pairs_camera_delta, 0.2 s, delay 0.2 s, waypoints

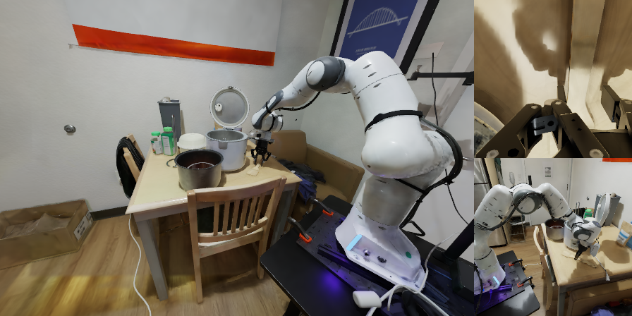R 145 40 1032, -16 97 18, 91 21 -36, 42. Camera 481, 5 -91 -42

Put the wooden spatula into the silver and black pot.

position x=-4 y=+0 z=+2 rotation rx=+0.8 ry=+0.4 rz=+0.2 grip=-42
